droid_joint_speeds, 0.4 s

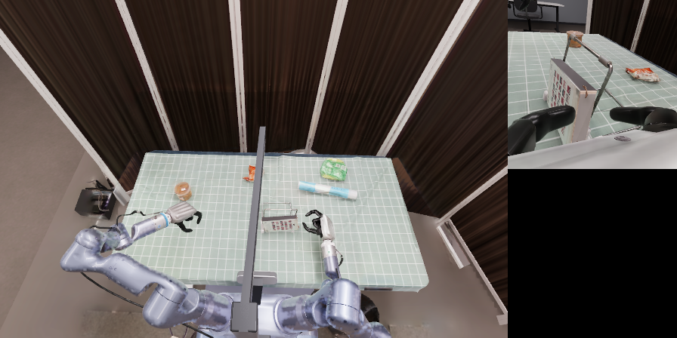R joints -15 -120 54 -82 -125 29 -332, 403 -201 115, 40 89 -21, 91 -39 12, 32, tips 4 99 111, -6 127 137, -12 84 79, -28 86 69, -45 90 61. L joints -32 -53 -6 -86 123 49 -34, 336 274 157, -29 -41 -87, 82 -57 -1, 33, tips -6 95 117, 11 125 142, 15 85 84, 32 86 77, 52 89 73. Camera -123 -15 1269, 56 4 -82, 5 -100 -2

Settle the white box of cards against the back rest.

[-0.03, 0.22, 0.01, -0.09, 0.04, 0.00, 0.14, 0.59, 0.000, 0.000, 0.000, 0.000, 0.000, 0.000, 0.000, 0.000, 0.000, 0.000, 0.000, 0.000, 0.000, 0.000, 0.000, 0.00, 0.00, 0.00, 0.00, 0.00, 0.00, 0.00, 0.59, 0.000, 0.000, 0.000, 0.000, 0.000, 0.000, 0.000, 0.000, 0.000, 0.000, 0.000, 0.000, 0.000, 0.000, 0.000]
